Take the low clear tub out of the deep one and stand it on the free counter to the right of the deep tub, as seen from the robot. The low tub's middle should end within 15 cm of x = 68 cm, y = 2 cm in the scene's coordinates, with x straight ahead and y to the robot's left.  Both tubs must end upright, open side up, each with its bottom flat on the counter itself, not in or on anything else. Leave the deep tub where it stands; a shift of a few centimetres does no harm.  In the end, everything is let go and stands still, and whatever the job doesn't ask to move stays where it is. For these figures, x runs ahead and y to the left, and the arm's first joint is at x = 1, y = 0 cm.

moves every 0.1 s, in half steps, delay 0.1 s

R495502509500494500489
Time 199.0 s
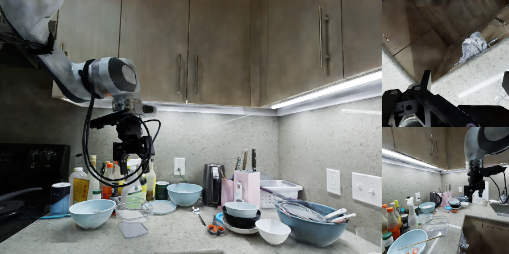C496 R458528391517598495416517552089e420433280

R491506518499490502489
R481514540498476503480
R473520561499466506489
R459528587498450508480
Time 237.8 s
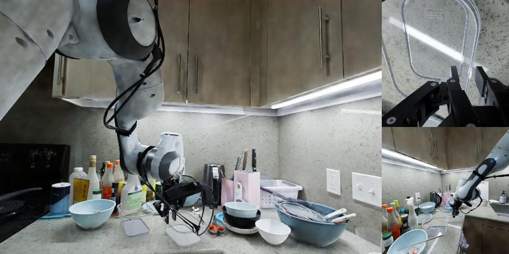C496 R481577439501595530417517447027e454450328

R488386469501498498540
R487414467501498498540
R488440465501498498540
R491470469500498500540
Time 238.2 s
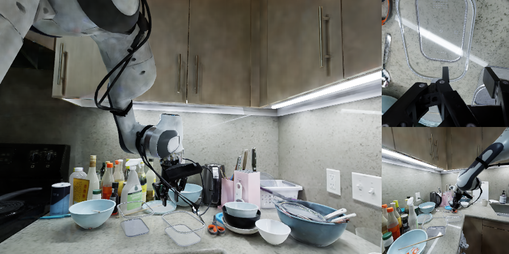C496 R480561438501595530417518448052e449444321

R494488475500496500532
R495498481500496500523
R496500484500496500514
R497498486502498501505
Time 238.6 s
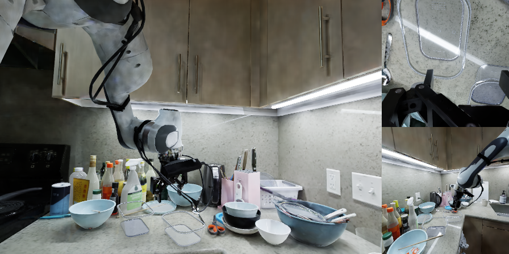C496 R479558436501595530417517448086e447442319

R496498488
R497496489
R498496492
R499496497
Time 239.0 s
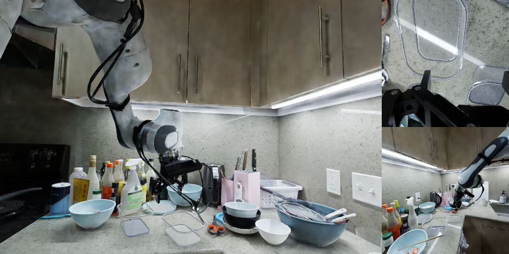C496 R479559435500595530417517447088e447442318

hold
hold
R502500504
R502502504
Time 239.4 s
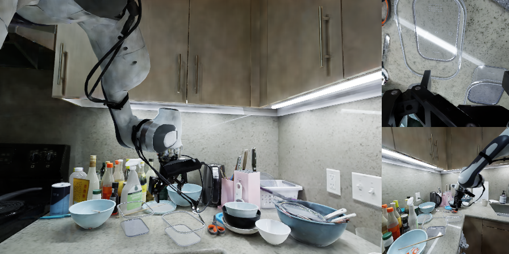C496 R479558434501595530417517447088e446441317

hold
hold
hold
hold
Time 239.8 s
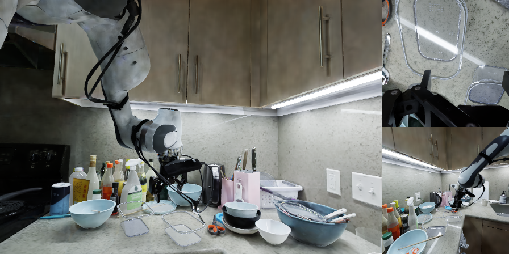C496 R479558434501595531417518447088e446441317

hold
hold
hold
hold
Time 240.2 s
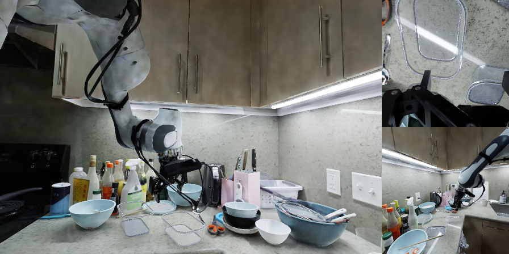C496 R479558434501595531417518447088e446441317

hold
hold
hold
hold
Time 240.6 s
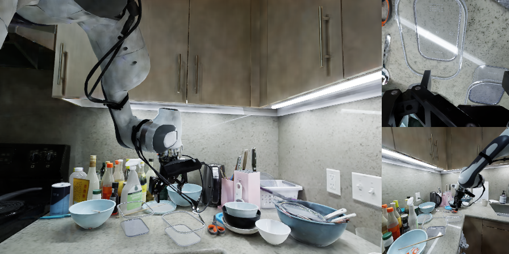C496 R479558434501595531417518447088e446441317

hold
hold
hold
hold
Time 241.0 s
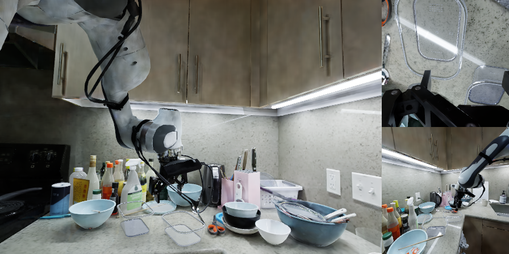C496 R479558434501595531417518447088e446441317

done
